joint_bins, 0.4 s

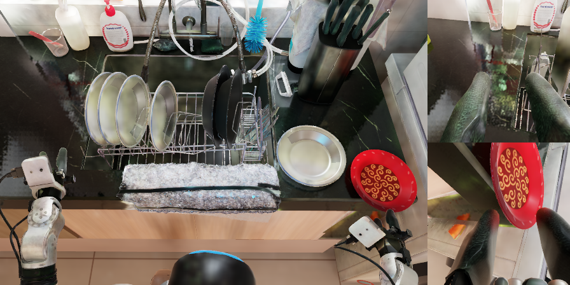R joints 32 -71 -25 -6 5 6 18, 278 -386 69, 88 -14 -46, 37 -43 82, 30. L joints 16 56 41 -17 -65 36 12, 300 412 152, 91 36 -19, 36 -93 -3, 30. Camera -5 -7 864, 48 6 -88, 13 -99 1

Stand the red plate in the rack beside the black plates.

128 127 129 129 128 127 127 101 128 128 128 128 128 128 128 102
